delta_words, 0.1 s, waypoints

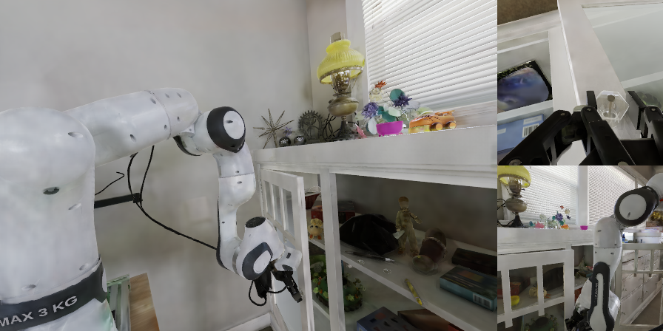R 126 532 698, 36 91 22, -19 -16 97, 35. Camera -7, -1 7 100, 100 9 0

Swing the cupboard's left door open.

R left 54 near 5 cw 5 close 35
